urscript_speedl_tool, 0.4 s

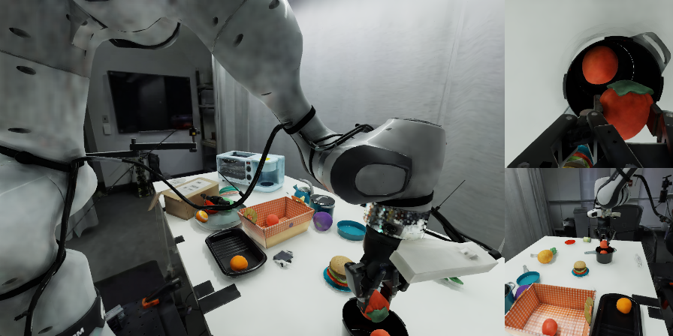R 225 364 316, -6 100 -1, -98 -6 -18, 43. Camera 486, -1 26 97, 100 3 0

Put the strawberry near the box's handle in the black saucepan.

speedl(in_tool([-0.004, 0.003, 0.052, -0.05, -0.06, 0.08]), a=5)
rq_move(244)
